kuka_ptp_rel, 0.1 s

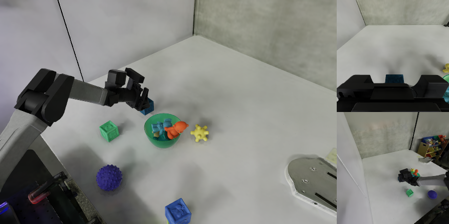R joints 22 161 115 15 20 12, 637 201 64, 88 -1 -48, -2 -100 0, 45. Camera 175 -423 724, 52 52 -68, 71 -70 0

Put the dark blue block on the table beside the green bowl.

PTP_REL {A1 0.09, A2 0.03, A3 -0.21, A4 0.14, A5 0.24, A6 0.06}
GRIP(0.6)
